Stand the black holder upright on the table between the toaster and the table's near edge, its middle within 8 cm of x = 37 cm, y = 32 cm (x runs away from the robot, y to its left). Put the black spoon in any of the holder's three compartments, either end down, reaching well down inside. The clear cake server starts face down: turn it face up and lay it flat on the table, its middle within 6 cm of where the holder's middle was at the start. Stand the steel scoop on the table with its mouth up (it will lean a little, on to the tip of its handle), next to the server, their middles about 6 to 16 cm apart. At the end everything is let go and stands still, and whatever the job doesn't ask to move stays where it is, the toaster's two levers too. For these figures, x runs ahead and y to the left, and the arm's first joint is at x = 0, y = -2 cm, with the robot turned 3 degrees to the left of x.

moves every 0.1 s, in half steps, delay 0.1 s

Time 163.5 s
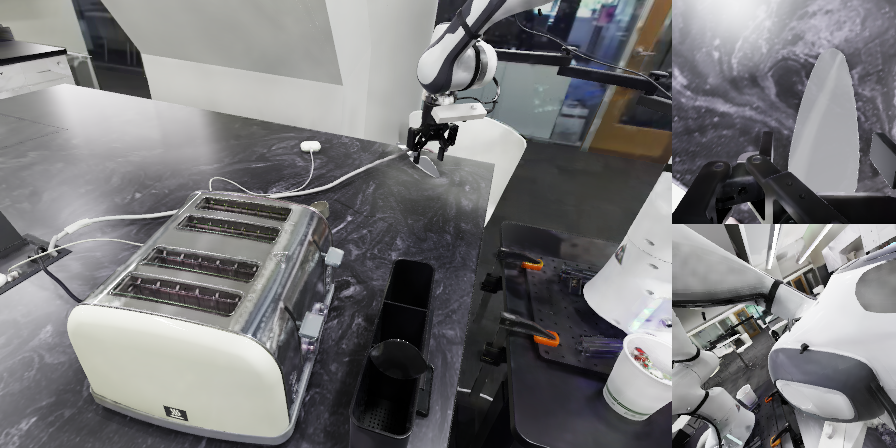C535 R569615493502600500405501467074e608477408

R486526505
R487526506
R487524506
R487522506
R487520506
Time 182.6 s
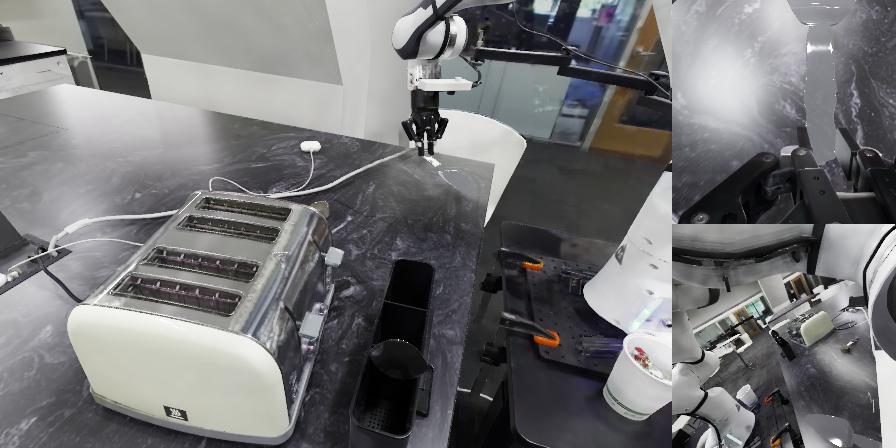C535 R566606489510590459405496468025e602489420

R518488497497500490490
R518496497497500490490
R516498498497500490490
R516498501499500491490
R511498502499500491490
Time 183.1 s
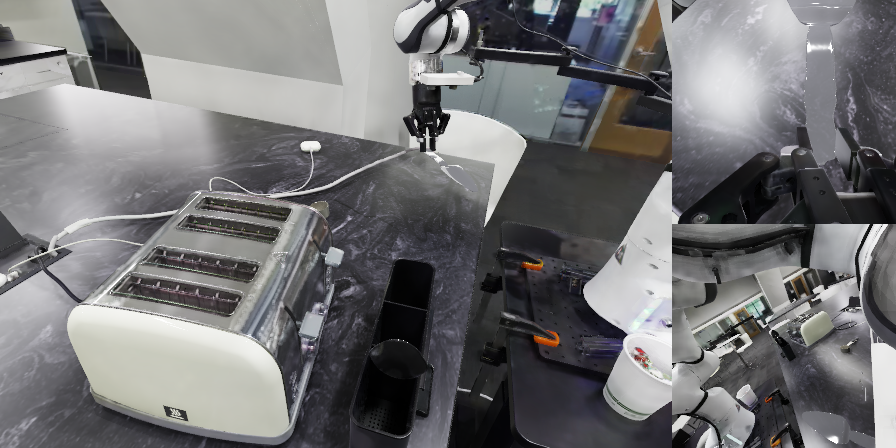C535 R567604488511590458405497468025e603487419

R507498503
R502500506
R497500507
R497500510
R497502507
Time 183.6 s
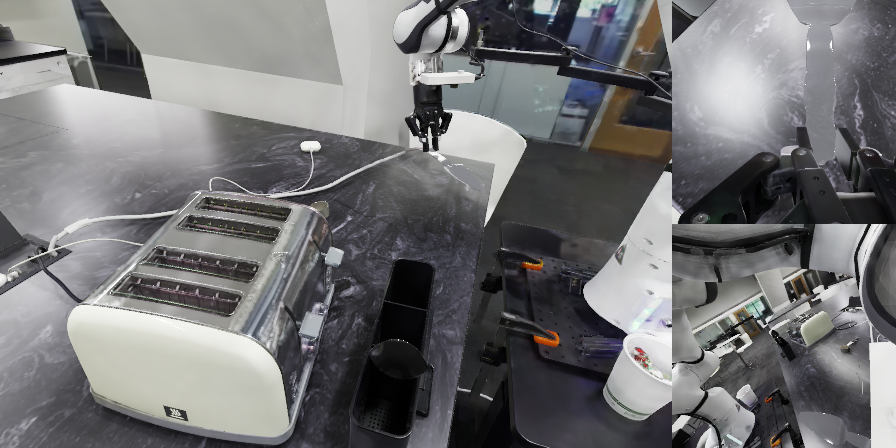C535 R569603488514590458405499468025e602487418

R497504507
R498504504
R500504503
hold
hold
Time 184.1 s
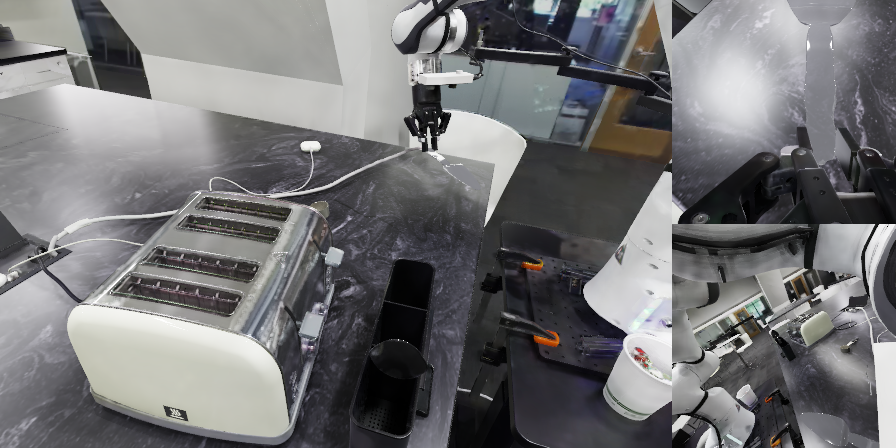C535 R568604489514589458405500468025e602488419

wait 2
R487486485500496510490
R475476471498490518490
R456462452496484532490
R443450433495480541490
R450452433496482540490
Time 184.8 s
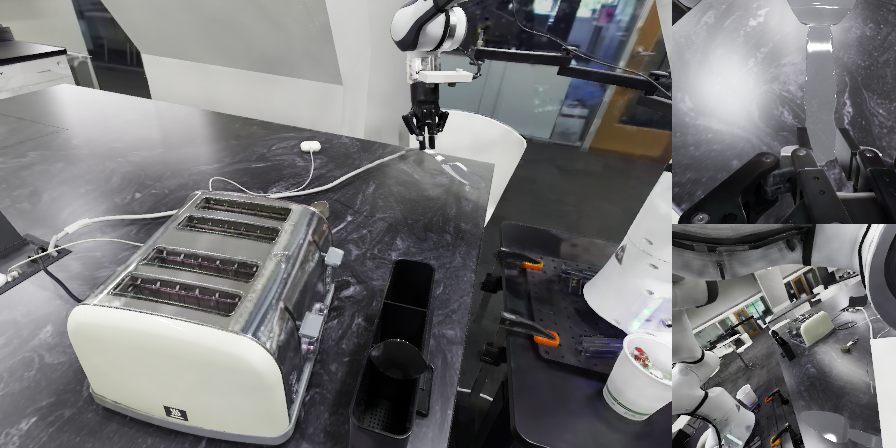C535 R565602487511590457407494463025e602487418

R451450427497482541490
R448452424498482546490
R454462432500484542490
R452460429501484543490
R451460427502482545490
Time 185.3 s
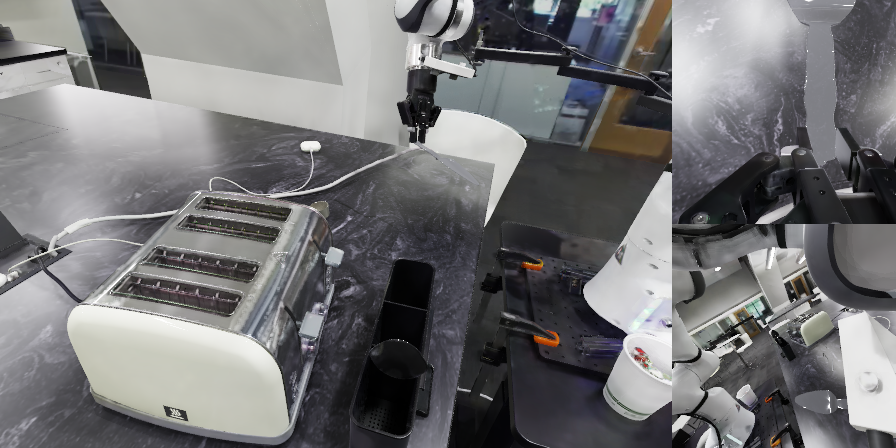C535 R555593477498589454416474453025e607480412

R457464435503484539490
R454462432505484541490
R451460427507484544490
R457466435506486540490
R457462432507486541490
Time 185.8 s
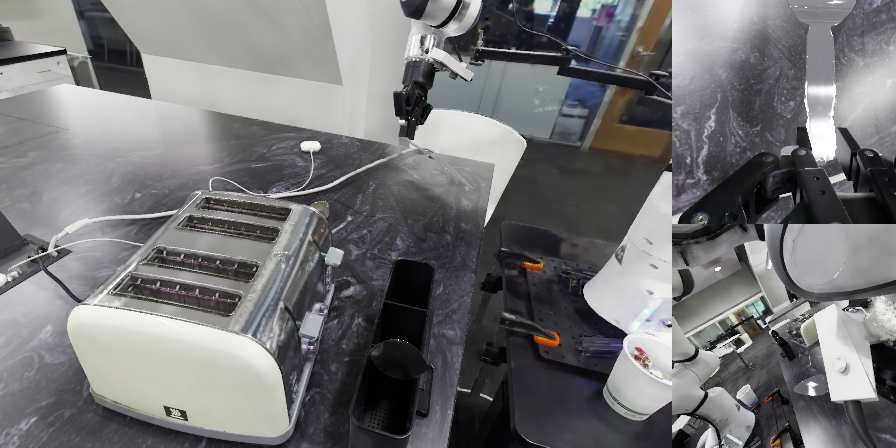C535 R545587467484586452429456444025e611475406

R455460429508484543490
R460466437509486540490
R459464436509486540490
R456464431511486544490
R462468439511490539490
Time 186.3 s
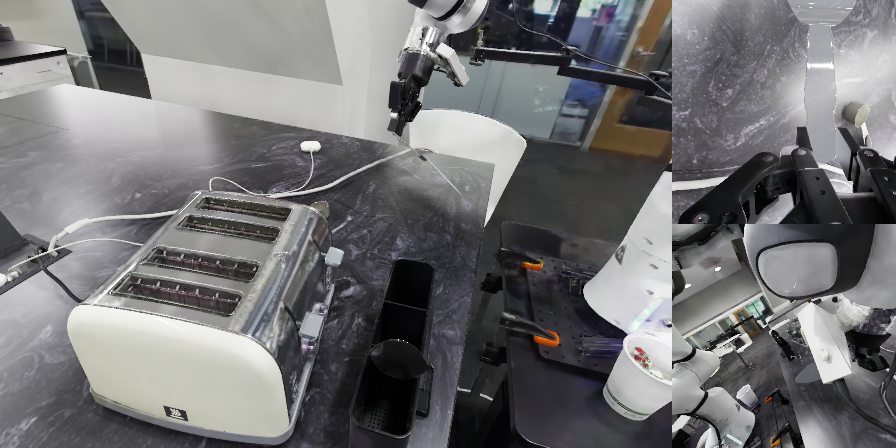C535 R536580457470582451448443437025e615470400

R461468435513488540490
R459466431514488541490
R464470439514490537490
R462470436514490537490
R457468432516490540490
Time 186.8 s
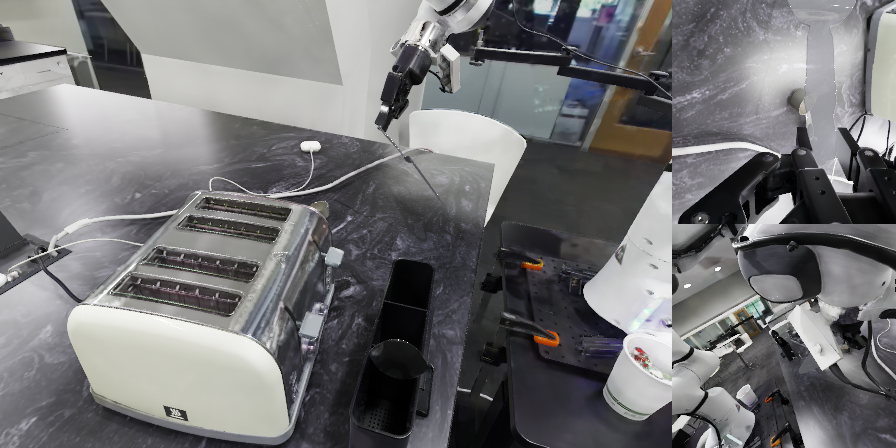C535 R526573447457575450468435431025e619467395

R463474441515492536490
R462474436518492536490
R461474435519492538490
R468478442519494533490
R466476438520494535490
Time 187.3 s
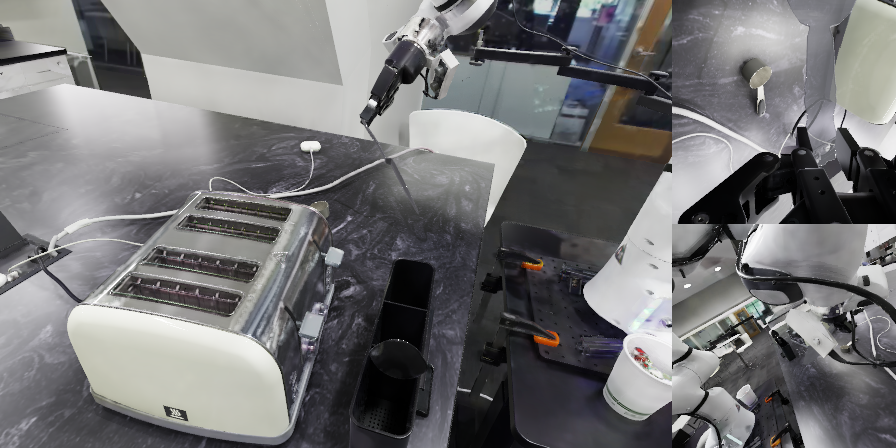C535 R515567437445566449490435425025e621465390

R464476435519494538490
R471480445519496533490
R468482442522496534490
R466480438523496535490
R472484446520498532490
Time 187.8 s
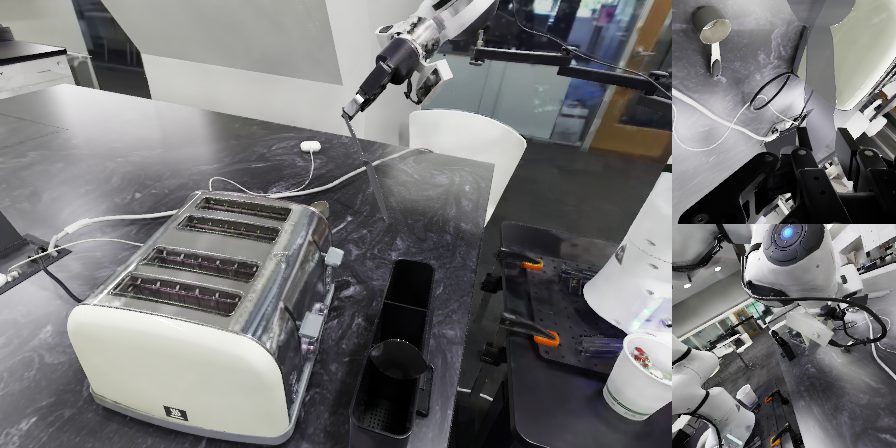C535 R505561426435556449510440421025e622464386

R471486442523498533490
R468486442524500534490
R476490449521502529490
R475492444524502530490
R471490442526502533490
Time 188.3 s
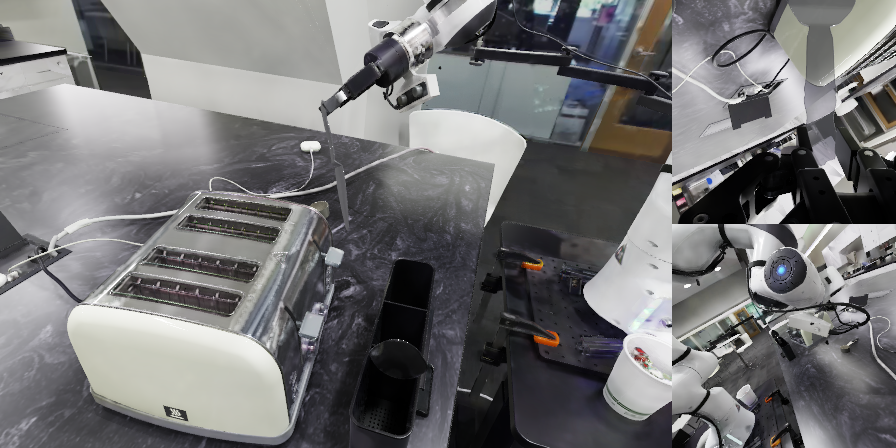C535 R495555415426545450527451417025e623464383

R477494450522502528490
R475498444525502529490
R471500442526504530490
R478506452524506527490
R475514447524506527490
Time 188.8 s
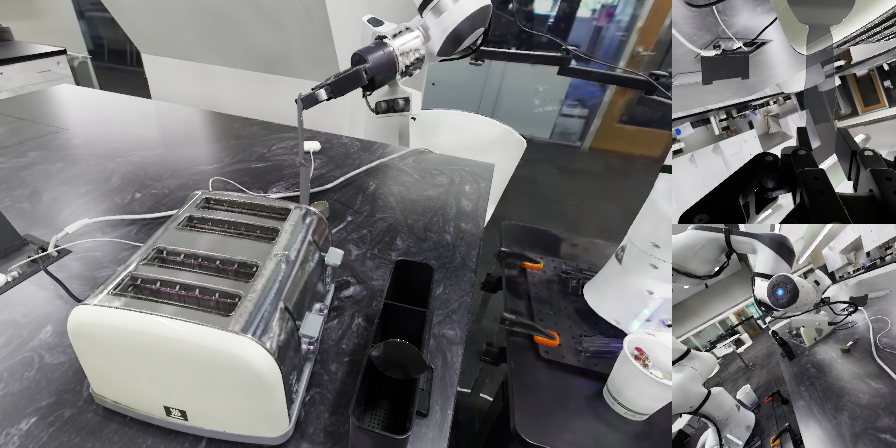C535 R485549404418531452539468414025e622464381

R470520443528506529490
R474528452525506524490
R479558453527506528490
R484582457529508531490
R495580472523508523490
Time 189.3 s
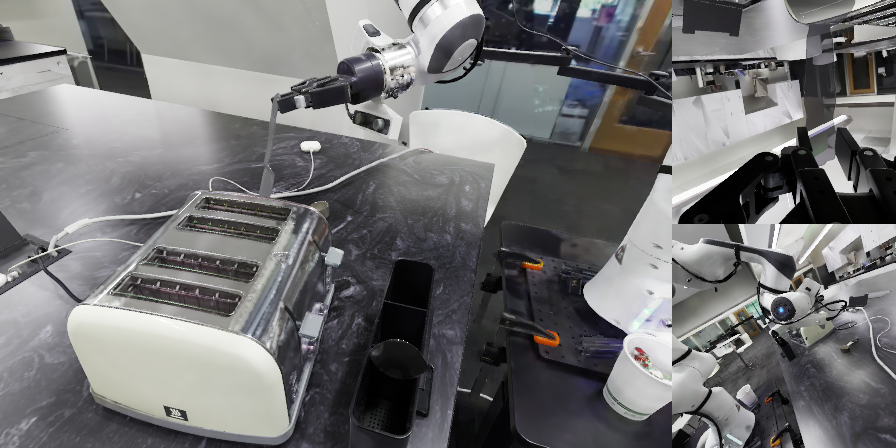C535 R477548393413518454544488411025e618464380

R520594491516506513490
R540598508512504504490
R544582513508504501490
R566570527510506493490
R583560534511506485490
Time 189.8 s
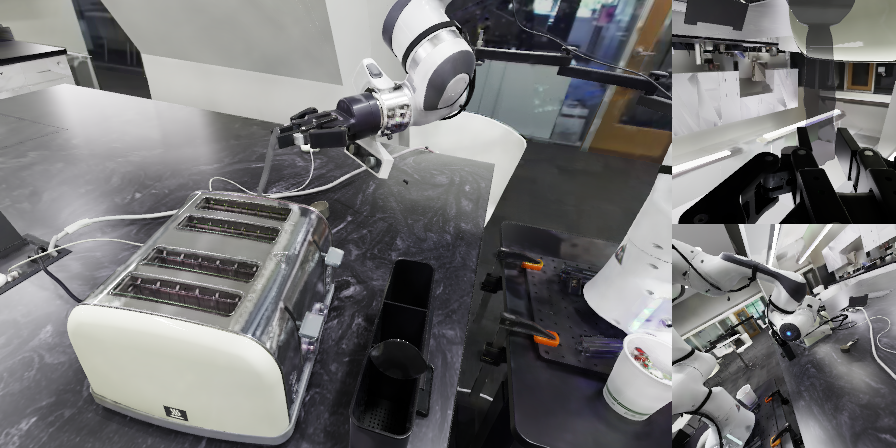C535 R477560391411513456545498410025e612467384

R578544528511506485490
R592544526514504478490
R602548526516504474490
R593544520514504475490
R601560524515504470490
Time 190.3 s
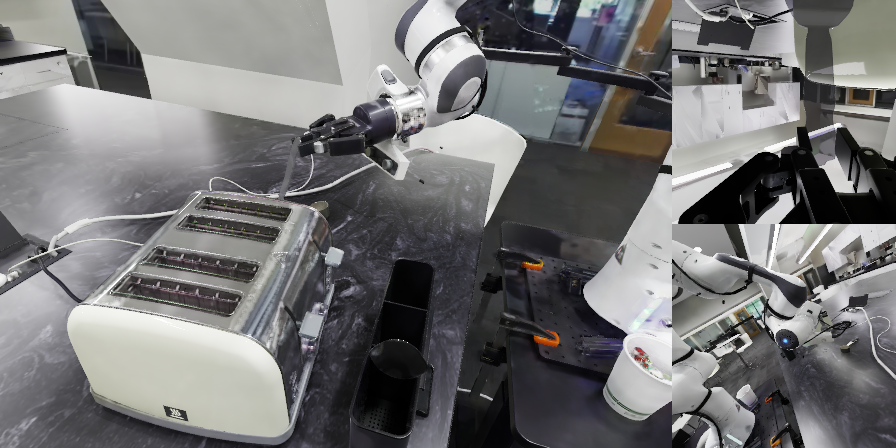C535 R486565397412519457544500410025e614466385

R607574527517504466490
R595572521514504468490
R599584523516506464490
R602594523517506461490
R590586517515504465490
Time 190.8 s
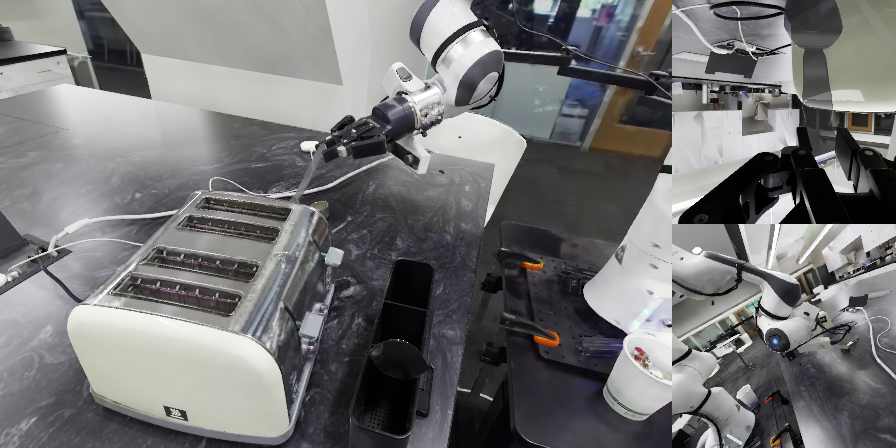C535 R496571402415531458544500410026e619465383

R590592517515504465490
R593596520516504464490
R582584515515504470490
R582590518516504467490
R583600520516504464490
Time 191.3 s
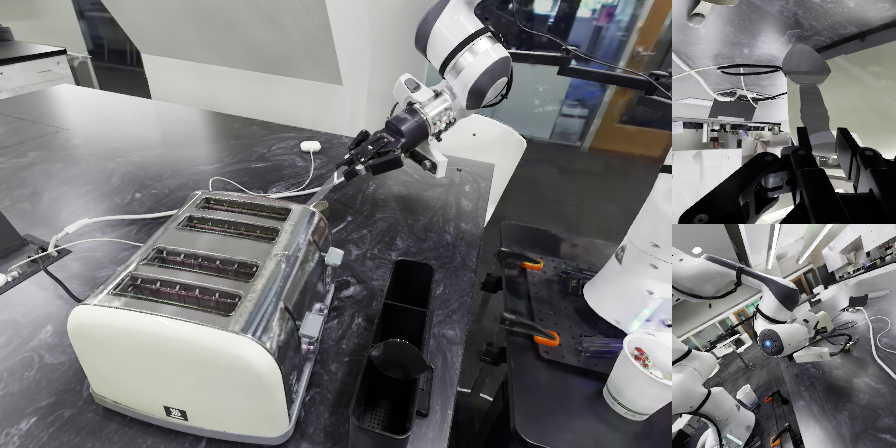C535 R505582405420545461544500410026e620464383

R573588517514504468490
R570598516516504467490
R570606516517504466490
R562596512514504468490
R557596508514502468490
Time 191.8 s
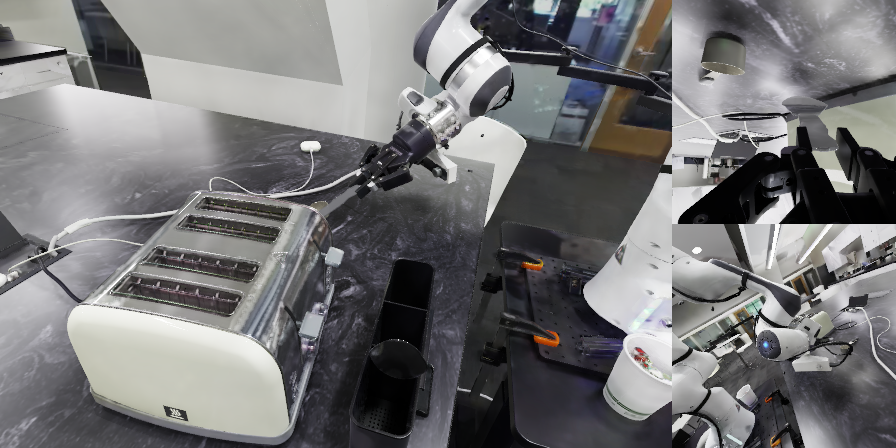C535 R512593409426558465543500410026e617465384

R551590506515502470490
R546584506516502471490
R538570505514502475490
R535564505513500476490
R532558507512500479490
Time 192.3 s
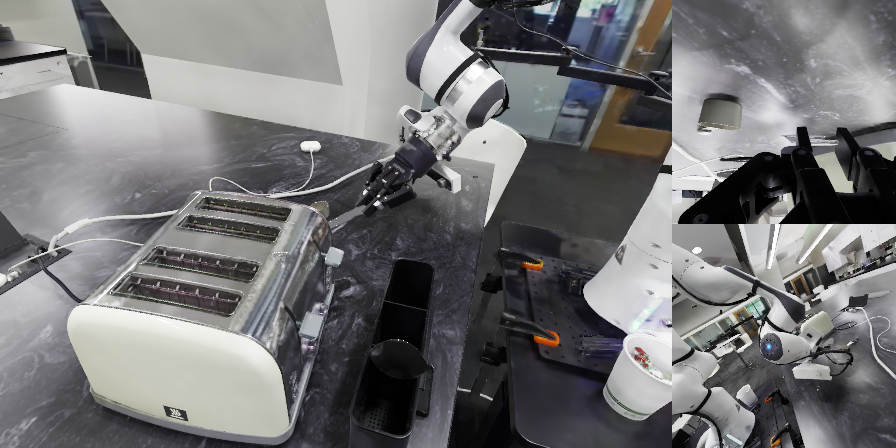C535 R516604409433567468542499409025e613467386

R532554507512502479490
R532552507511502480490
R531544505510502483490
R531542505510502483490
R531542505510502483490
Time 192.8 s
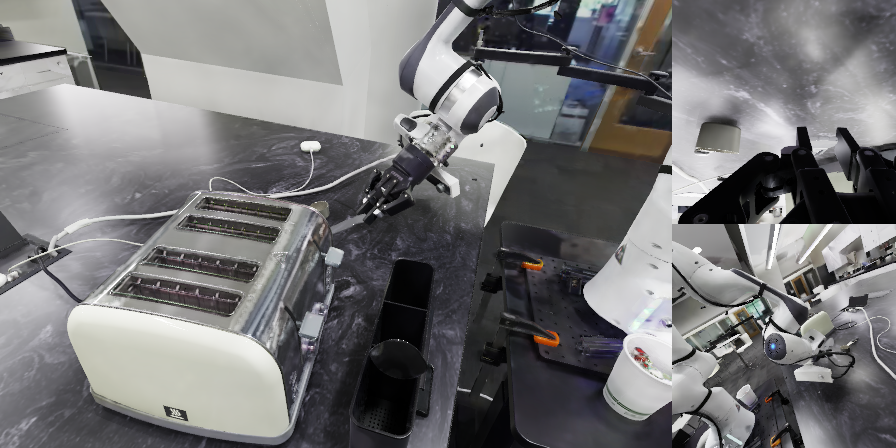C535 R517609409436570469543499410025e610468388

R531544505512502482490
R531540505510502483490
R531534505510502486490
R531528505510502486490
R531526505508502487490
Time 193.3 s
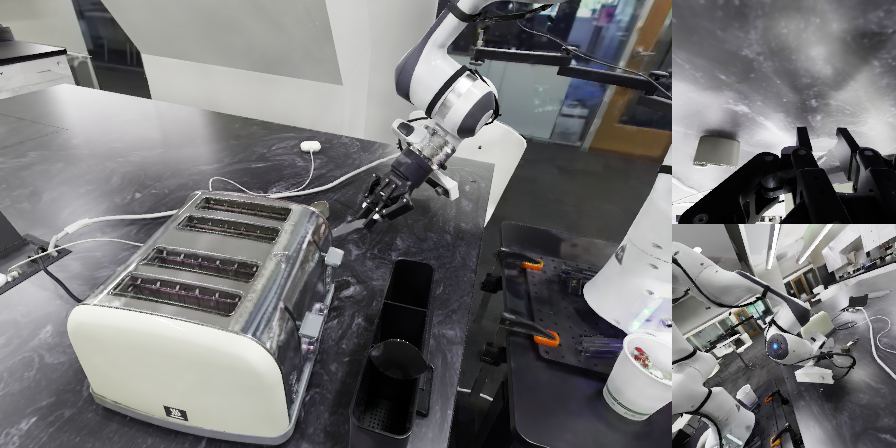C535 R517612410438572469543498410025e608469389

R531524505509502489490
R531524505508502487490
R528520505509502489490
R524516503506502491490
R519508499504502495490
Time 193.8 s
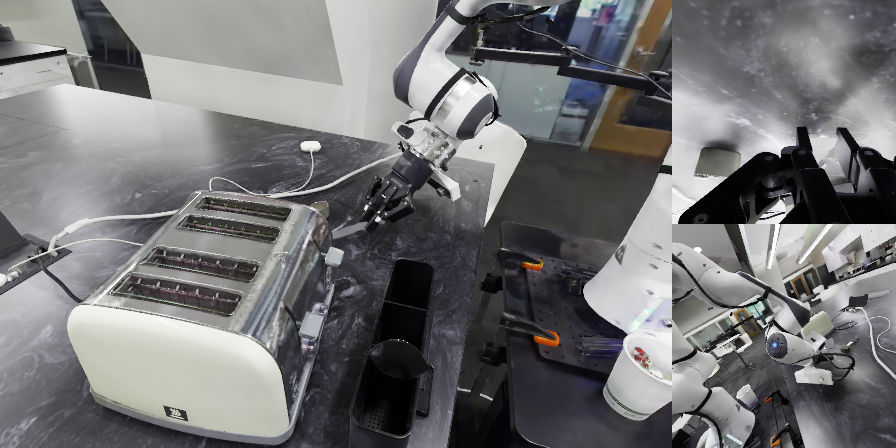C535 R519614410441575472542500409025e607470389

R513504498
R509500499
R504496499
R502494499
R500494500
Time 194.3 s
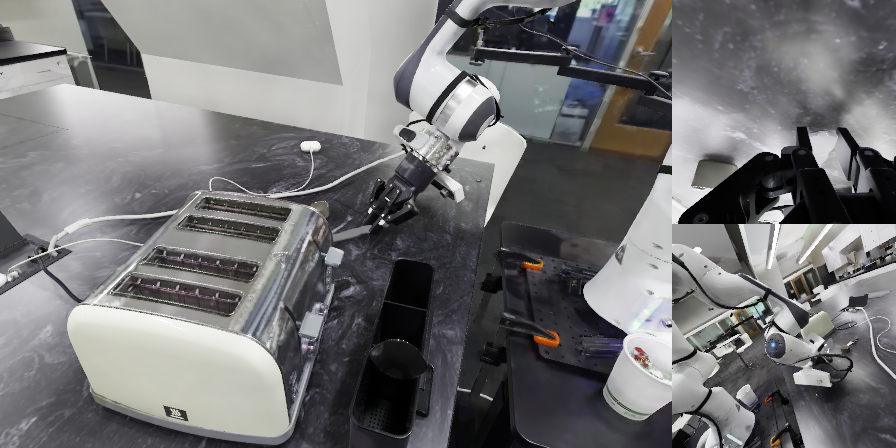C535 R521615410442577473542500409025e607470388

R500494500
R500494500498500501518
R498494501498500501518
R498494501500500503518
R497492502500500503509
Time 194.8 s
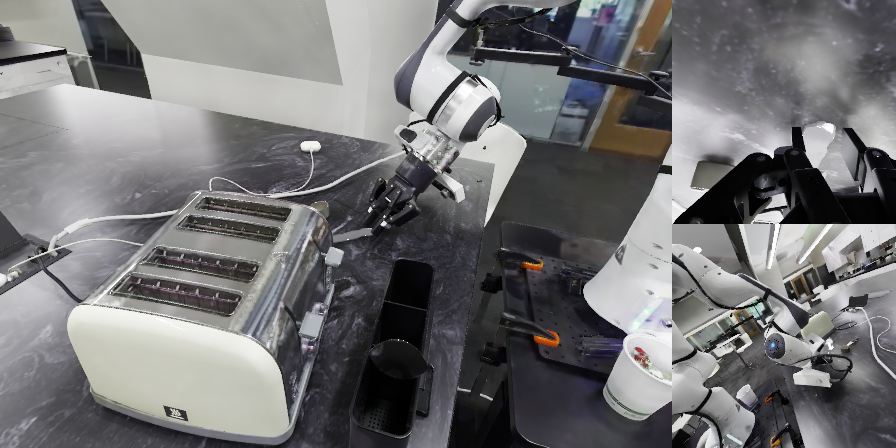C535 R521616410443577473542499409038e607470388

R497492502
R496494501
R497496500
hold
hold
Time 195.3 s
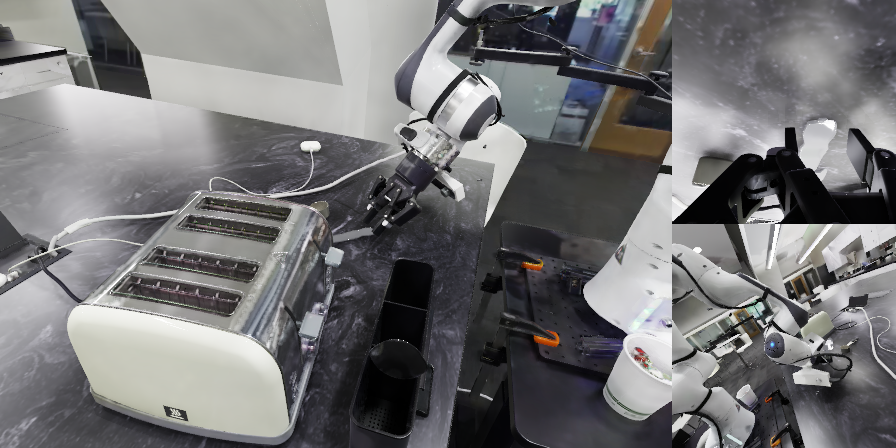C535 R521615410442577473542500409043e608469388

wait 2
R504474502
R512450506
R519418509503500490514
R524394510508500480514
R522382507514500468531
R518382502521502463521
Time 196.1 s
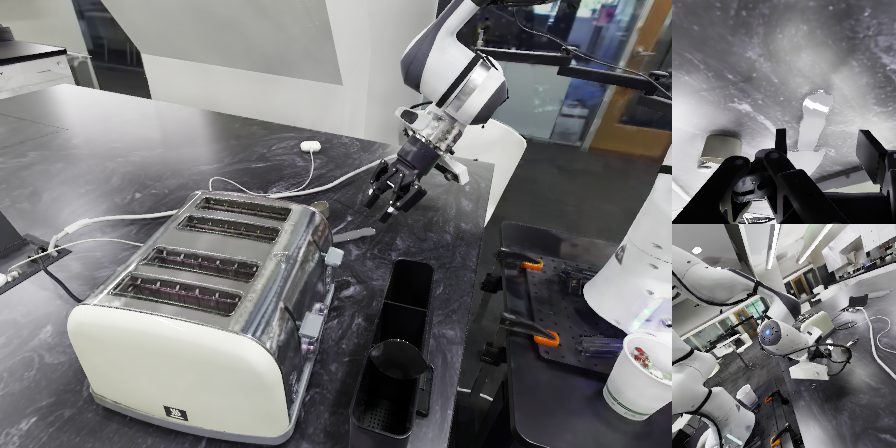C535 R522605412446580473543498410056e615466384

R512412496519502472520
R505416494521504468522
R505418497523504464513
R503410500523502457512
R496394501523502457500
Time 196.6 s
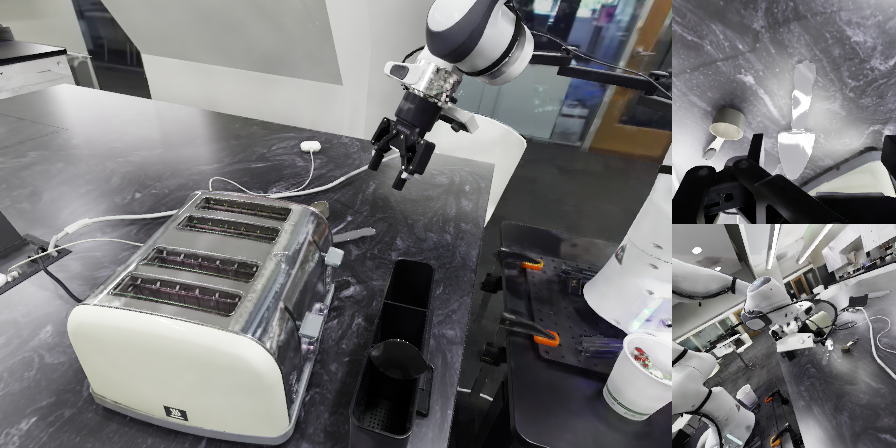C535 R525588411466592482543499410087e630462374

R490418507516504471500
R489448513510504483500
R491480511506504491500
R492498513503502493500
R490500510504500495500
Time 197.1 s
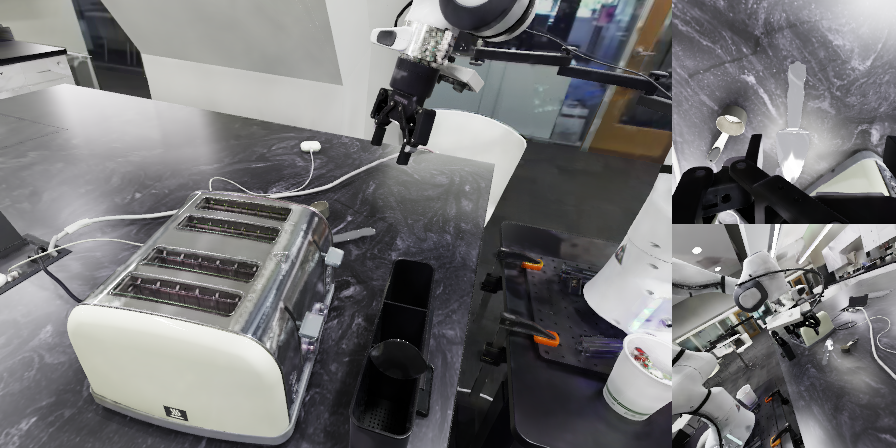C535 R526576411479597490542499409088e636461369

R486500508
R485500506
R485500503
R490502503
R494502502
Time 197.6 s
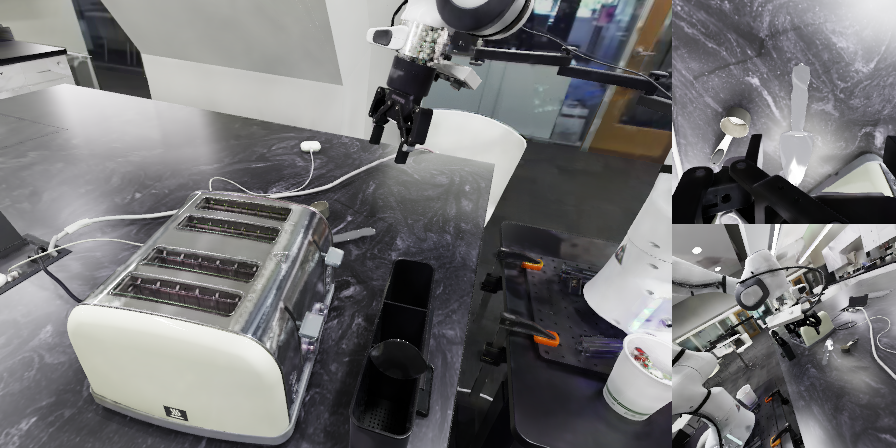C535 R525576411480598491542500409088e634461369

hold
hold
hold
hold
hold
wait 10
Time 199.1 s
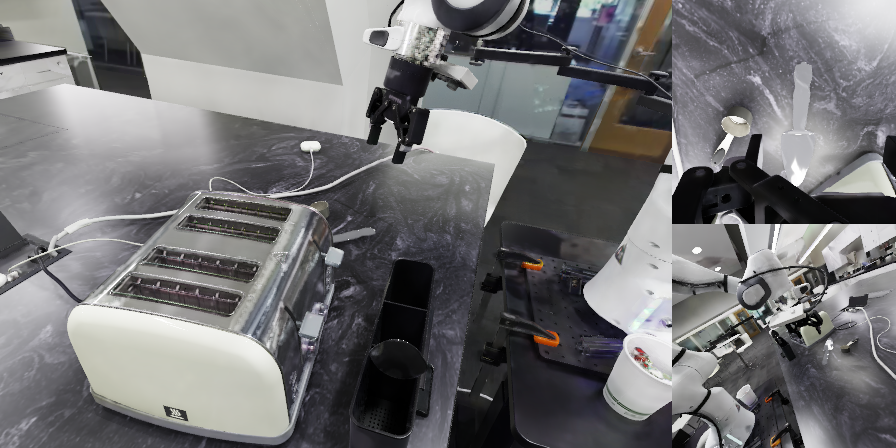C535 R524576412481598491542500409088e633461370

hold
hold
hold
hold
hold
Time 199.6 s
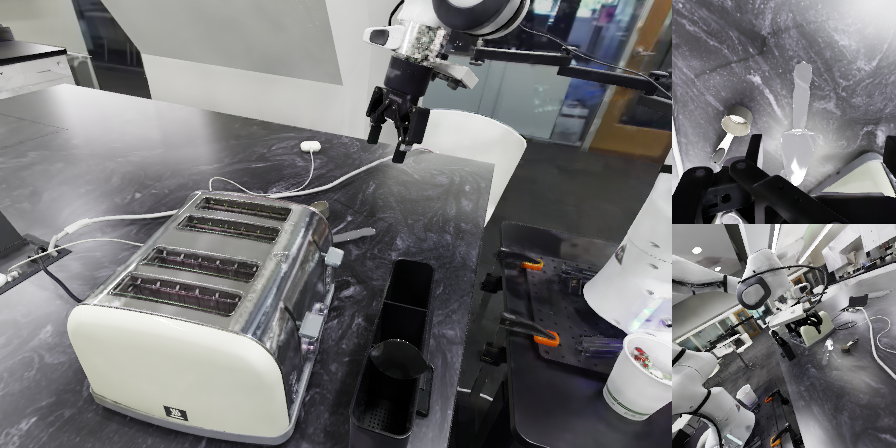C535 R524576412481598491542500409088e634461370

hold
hold
hold
hold
hold
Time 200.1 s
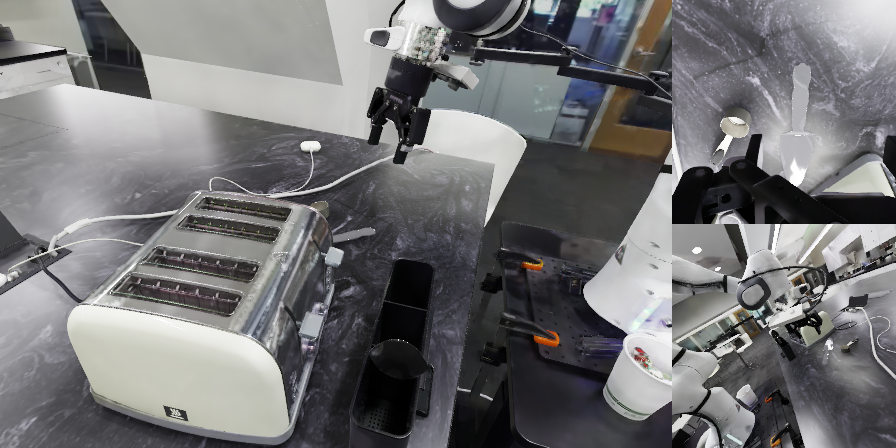C535 R524576412481598491542500409088e634461369

hold
hold
hold
hold
hold
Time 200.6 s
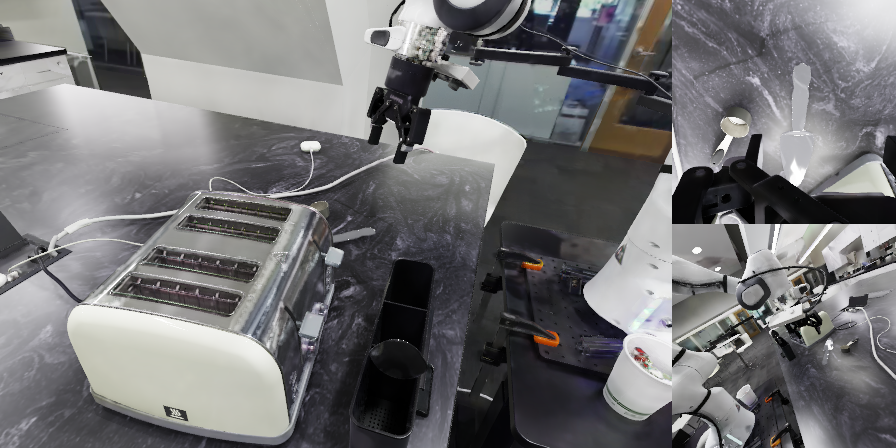C535 R524576412481598491542500409088e634461369

done
